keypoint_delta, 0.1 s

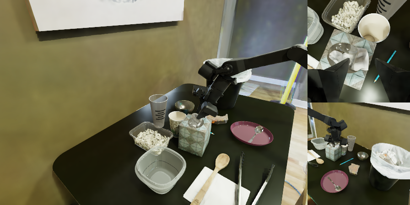R 190 392 628, -45 89 7, 19 2 98, 51. Camera 545, -1 46 89, 100 3 0

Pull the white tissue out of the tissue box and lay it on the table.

R497504501500499504498499495
